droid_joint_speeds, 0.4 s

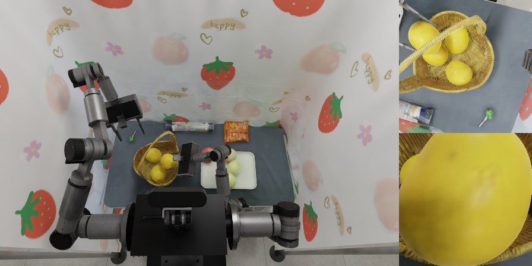R joints 123 -117 -99 -92 21 102 -57, 337 78 138, 17 70 -70, 98 -14 11, 74. L joints 138 -112 -41 -51 -52 -120 1, 365 218 392, -32 -19 -93, -27 96 -10, 92. Camera -94 -43 1296, 46 -3 -89, -2 -100 2

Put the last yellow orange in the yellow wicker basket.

[0.19, -0.12, -0.08, 0.89, 0.28, -0.65, -0.15, 0.63, 0.00, 0.00, 0.00, 0.00, 0.00, 0.00, 0.00, 0.00]
